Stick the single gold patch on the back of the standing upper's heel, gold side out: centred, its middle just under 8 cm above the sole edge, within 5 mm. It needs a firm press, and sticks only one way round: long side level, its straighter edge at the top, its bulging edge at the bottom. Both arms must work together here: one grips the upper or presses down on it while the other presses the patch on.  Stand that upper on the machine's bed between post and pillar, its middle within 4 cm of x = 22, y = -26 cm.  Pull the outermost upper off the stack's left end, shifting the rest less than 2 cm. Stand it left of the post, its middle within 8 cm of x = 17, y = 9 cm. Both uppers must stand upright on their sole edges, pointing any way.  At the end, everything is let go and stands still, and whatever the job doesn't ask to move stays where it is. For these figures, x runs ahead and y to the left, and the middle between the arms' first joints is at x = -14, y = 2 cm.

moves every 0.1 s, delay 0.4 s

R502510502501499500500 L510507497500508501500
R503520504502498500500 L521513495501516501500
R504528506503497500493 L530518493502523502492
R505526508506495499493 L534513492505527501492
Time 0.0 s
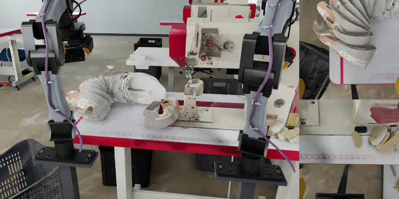C523 R596567478505590544599501488093 L425562523509587548599499484094

R505522512508494499493 L536508493507528500491
R505522514509494499500 L537508494508529499495
R504522515510493499495 L538509494507530499493
R504522514510493499500 L538510494507530499495
R504521514510493499494 L538509494507530498493
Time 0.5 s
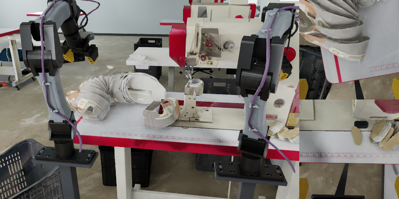C523 R598579477503591542599501489086 L434572519516590541593501462084

R504520515510493499495 L538510493507529498495
R504521515510493499494 L538510493507529498493
R504521515510493499500 L539510493507529497495
R504521515510493499495 L538510493506529497493
R504521515510493499500 L538510493506530497495
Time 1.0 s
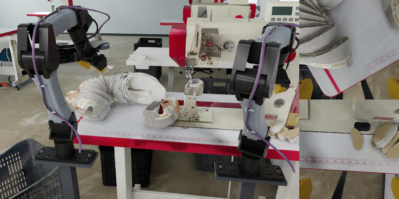C523 R600593480501589546600502494076 L448581516528590533571504430073

R504521515510493499494 L538512493505530497493
R505521515510493499500 L539515493503530498495
R505521516510493499494 L539518492502530498493
R505522516510493499500 L539519492502530498495
R504524516510493499495 L538518491502529498494
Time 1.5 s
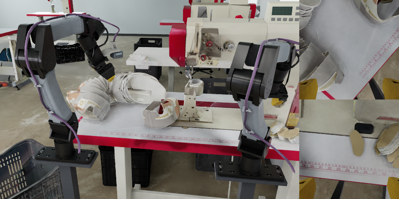C523 R602605482499587550600503498068 L460587512537590525543508410062

R505524515509493500500 L538518491501529498500
R505523515509493500494 L539518490501529498493
R506523516510493499500 L538519489501529498495
R505521515510493499494 L536517489501528497493
R504518514509494499500 L531514490500525497495
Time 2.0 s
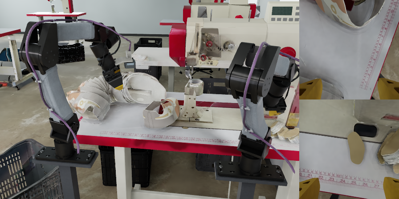C523 R603617484496584553600503503060 L473595510540591512509509401053

R504512514509494499500 L527511491500522497500
R502505512508495499500 L520505494500515496500
R501504510507495500500 L519501495500513496495
R500504508507496500500 L518499495500512496495
R499507507506496501500 L518500495499512496500
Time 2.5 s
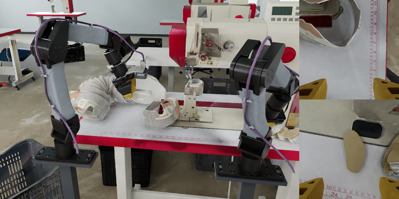C523 R605627487494582556600502507054 L482603507539592501481509402045

R498507505505496502500 L518499495499511496500
R498505506505496502500 L517497496499510495500
R498505506505496501500 L518496496499510495500
R497506505504496501500 L517497496499509496500
R497504504504497502500 L515496496499508496500
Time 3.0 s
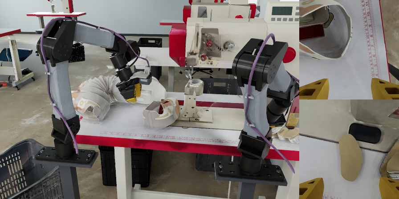C523 R606630488494581559600501509054 L486606506538592496469509405041

R497502504504497502500 L512495496498506496500
R496500503504497502500 L510494497498504496500
R495500503503497502500 L510494497498503495500
R495500502503497503500 L509494496498503496500
R495500502503497503500 L509494496498503496500
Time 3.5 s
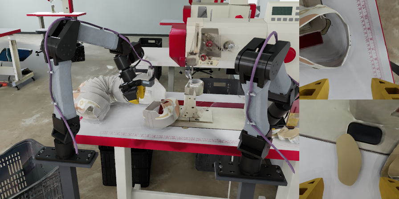C523 R607632489494580560599500510054 L488608505538592494462510408041

R496500501502498502500 L508495497498503496500
R496500501 L505497497498502498500
R498499501 L501499497
hold
L499500498
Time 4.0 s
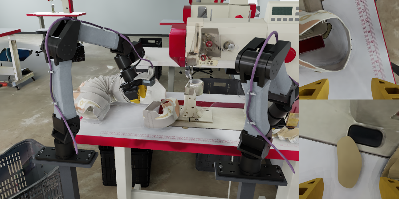C523 R606632490492578562599501512054 L490606505541591493460510409041

hold
hold
hold
hold
R500505506500500500494 L505512498501500500495
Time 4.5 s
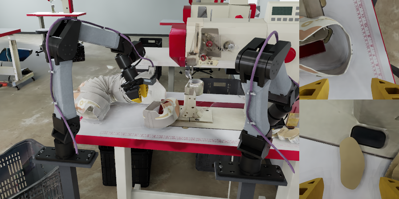C523 R606632490491578562599502512054 L491606505542590492459510409041

R500511511500499500494 L511523496502501500495
R500511510 L509523495
R499512511 L508528497501499500495
R501511512 L508526501502497500495
R500512511 L508525502502497500500
R501512507 L508524502502497500500
R503510504 L506521504502497500500
R504511502499503499500 L504520504502497501500
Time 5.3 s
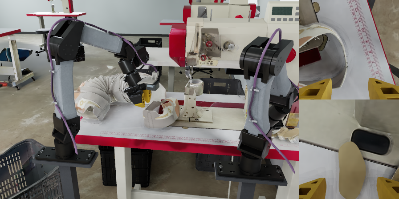C523 R605635494489577563599501515049 L495612502542590490456511411032

R504510501498503499500 L502516504502497501500
R503509499498503499500 L501515503502497501494
R504508499498503499500 L500515503502496502494
R503509499498503499500 L500517503501496502500
R503510498497503500500 L500518502501497503500
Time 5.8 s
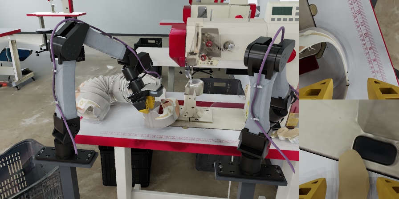C523 R605638496488576563599502516048 L499618501543590490455512411031

R503509498497503499500 L498517503501497503500
R503507498498503499500 L497514503502497502500
R503506498498503499500 L496512503502496502500
R503505498497503499500 L495511502502496502500
R503505498497503500500 L496509503502497502500
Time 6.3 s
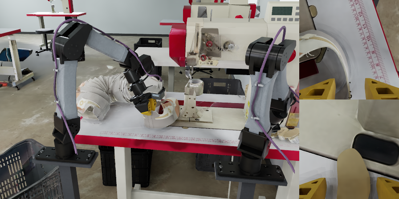C523 R605640496488576563599502516048 L500620501544589490456512411027

R503505498497503500500 L495508503502497502500
R502505498497503500500 L495508503501497502500
R502504499498502499500 L496507502501497502500
R502504498 L497503502
R502504498 L499501502
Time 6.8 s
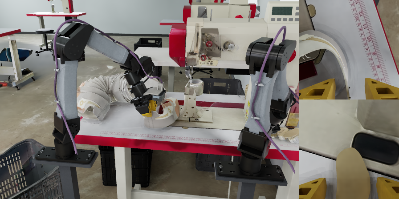C523 R605640496489576564599502516048 L500621501544589491456512411027

R501503497
R500503497
R500503497
R500503497
R500503497
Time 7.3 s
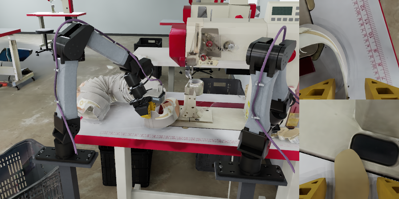C523 R605640497490576564599501515048 L499623502542590493458513410027

R500503497
R500503497
R500503497498501501495 L500500500500501500495
R500502497498501501495 L500500500500501500495
R499502497498501501492 L500500500500501500492
R498502497498500501492 L500500500500501500492
R498502497498500501492 L500500500500500500492
R497502497499499501492 L500500500500500500493
R498502498499499501492 L500500500500500500494
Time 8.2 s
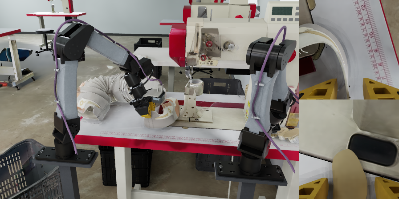C523 R606640497491576564599500514042 L499623502542590493458513410020

R498502498499499501492 L499500499500500500495
R498501498499499501495 L499500499500500500495
R497502498499499501495 L499500499500500500495
R497502498499499501506 L499500498499500501495
R497502498 L499500498
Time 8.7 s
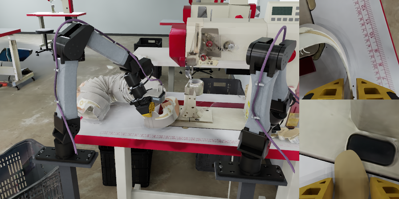C523 R606640497491577564599500513034 L499623502542590493458513410006

R498501498 L499500498499500501506
R498501498
R498501498
R497502498
R497501498
R497501498
R498501498
R498501498
R497501498
R497501498
R497501498
R498501498
R498501498
R498501498
R497501498
R497501499
R498501498
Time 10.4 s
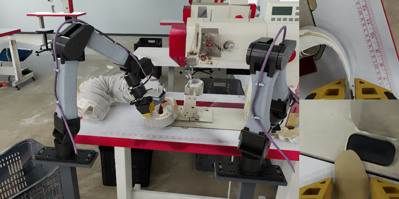C523 R606640497491577564599500513034 L500623502542590494458513410005

R499502498
R499494497 L501490499500499499500
R498487496 L501481497501497500500
R496481496 L504481496501489500500
R498474499 L507483497502482499500
R500468505505502500500 L509485500504476498500
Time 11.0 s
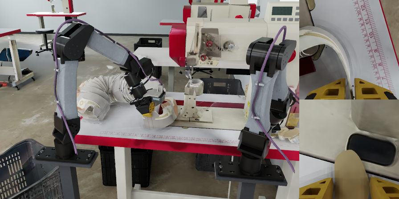C523 R606640497491577563599500514034 L499623502542591493458512410005

R503462512509502499500 L509487502504472497500
R499458519513505501500 L508491503504469497500
R496456523516507503500 L510492506505468497500
R490455525517508505500 L512491508507467496500
R484458525518509508500 L513490510508467495500
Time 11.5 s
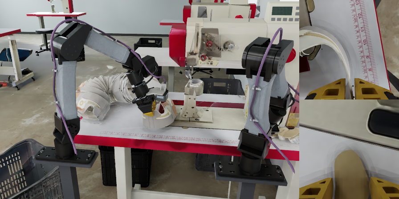C523 R600639488485583553599510513034 L501620497538592496472508404005

R479460523518509511500 L511491511508466495500
R476462521518510513500 L510491513508465495500
R474461521518510514500 L510490512508465495500
R473460522518510514500 L511490511508465495500
R473460522519510515500 L513490511508466494500
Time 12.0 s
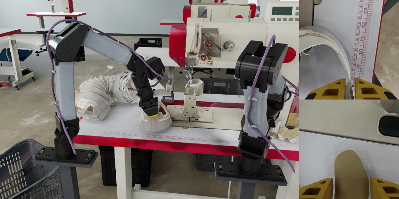C523 R594632488484580557599517504034 L505620493534594508503508400005

R474460521518511515500 L514490512507466495500
R474460520518511515500 L513493512506466496500
R475459521518512515500 L510497511505466498500
R476461520518513515500 L506502509503467498500
R476461520518514515500 L504506508501468498500
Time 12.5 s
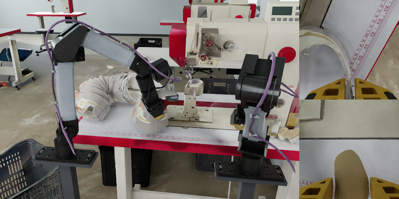C523 R581626488478574563594532494034 L508619491528593523538511408005

R477460520518514516500 L501511509501475498500
R477458521519515516500 L500513510502482499500
R477457522520516517500 L500508510504489499500
R475457523521516518500 L501504510505493499500
R475455524523517520500 L501501510505495498525
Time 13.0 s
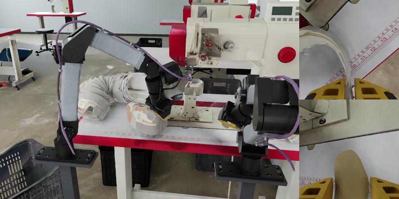C523 R569623486474569568588546487034 L512621491519594529566510425005

R474451526525518521500 L501501510505496499525
R472449526525519523500 L499489505505497499515
R470447526526520525500 L497478501505497499500
R469447525526520528500 L495467496505498499500
R469450524524521530500 L494457493504498497500
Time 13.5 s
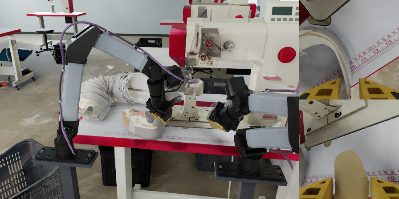C523 R558623484473565571581555480034 L511623491517594529571509430029

R467449523524521532500 L490457504504498496500
R464448521524520535500 L486462516504497497500
R465448519523518535500 L478477528499499497495
R468449518522517536500 L471487536494500497495
R469449517520515536500 L468493538490503496495
